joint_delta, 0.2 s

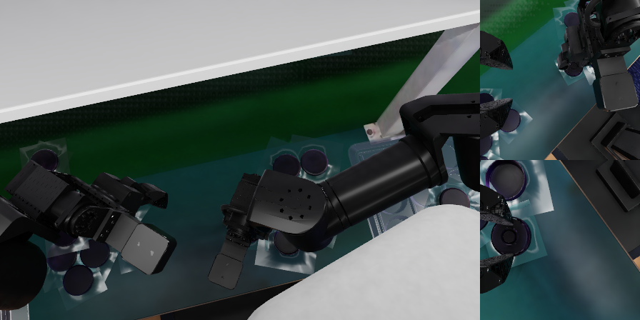R joints -65 -19 109 -112 24 45 71, 274 25 26, 1 1 -100, 57 82 1, 41. L joints -39 77 -52 -140 -9 15 -74, 301 181 209, 0 -26 -97, -70 69 -19, 40. Camera 158 66 888, 29 -7 -95, -23 -97 0

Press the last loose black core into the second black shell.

R497500499497497502509503 L500500500500500500500498
